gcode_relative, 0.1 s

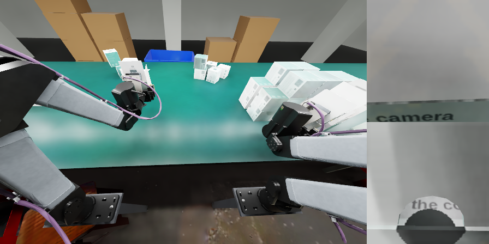R 237 -495 161, 32 -94 -10, -95 -32 -3, 81. L 472 186 178, 100 7 -1, 7 -100 0, 81. Camera -12 -5 466, 64 -4 -76, -4 -100 2

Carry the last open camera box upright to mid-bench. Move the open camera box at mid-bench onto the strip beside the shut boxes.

T1 G91 G1 X-2.8 Y-11.1 Z-2.2 A0.0 B0.1 C-1.6 S75.5
T2 G91 G1 X2.3 Y-14.5 Z-1.4 A0.0 B-0.1 C-0.9 S76.1
